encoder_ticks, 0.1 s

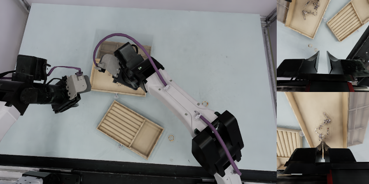R joints 41 133 112 -44 -9 -31, 388 51 57, 21 40 -89, 95 -29 9, 2. L joints -4 84 63 -52 29 57, 287 229 126, 22 -50 -84, -91 -41 1, 26. Camera 147 1 753, 28 2 -96, 6 -100 0
2519,3557,3324,1548,1941,1696,2,2004,3008,2761,1456,2377,2699,26

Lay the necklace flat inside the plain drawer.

2517,3570,3330,1541,1938,1701,1,2004,3008,2761,1456,2377,2699,26
